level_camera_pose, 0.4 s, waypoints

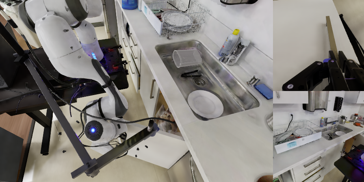R -104 786 298, 14 94 31, -92 0 40, 13. Camera 655, 0 78 62, 100 0 0
R474696325514594531408500540013

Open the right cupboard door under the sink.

R474697325514594532409500540052
